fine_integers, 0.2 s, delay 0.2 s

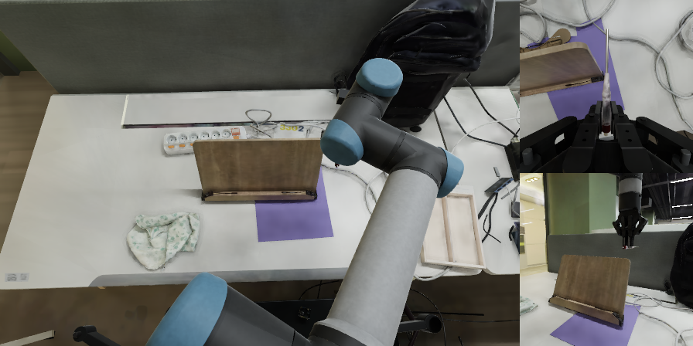R 513 -184 323, 0 1 -100, -23 -97 -1, 9. Camera 152 40 1021, 41 -2 -91, -4 -100 0
51301,-18434,32302,-31135,3708,51,882

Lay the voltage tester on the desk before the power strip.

55505,64,32524,-31177,3352,59,9
